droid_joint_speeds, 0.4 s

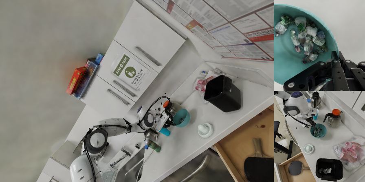R joints 8 29 -2 -110 1 152 -36, 685 63 102, 23 1 -97, -62 77 -14, 4. Camera 108 -664 597, 66 75 -7, 40 -43 -81

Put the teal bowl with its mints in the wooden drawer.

[0.00, 0.00, 0.00, 0.00, 0.00, 0.00, 0.00, 0.99]
